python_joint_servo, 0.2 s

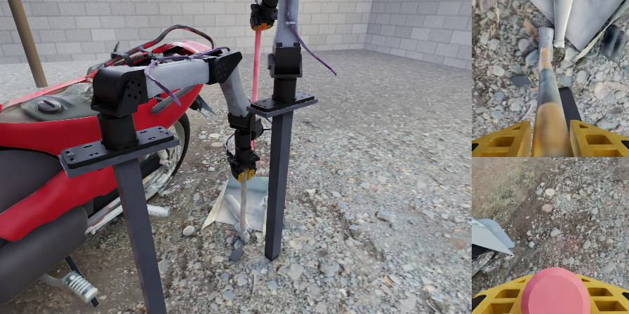R joints -38 92 68 -19 -13 -11, 379 -475 779, 70 -26 -67, -35 -94 -1, 23. L joints -71 182 121 -27 0 -59, 150 -211 289, 1 -4 -100, -21 -98 4, 23. Camera -531 367 853, 69 -55 -47, -62 -78 0
right.servo_j([-0.655, 1.610, 1.188, -0.331, -0.228, -0.190])
right.gripper.move(0.023)
left.servo_j([-1.245, 3.177, 2.116, -0.463, 0.001, -1.032])
left.gripper.move(0.023)

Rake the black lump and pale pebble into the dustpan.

right.gripper.move(0.000)
left.servo_j([-1.236, 3.164, 2.117, -0.468, -0.056, -1.022])
left.gripper.move(0.000)
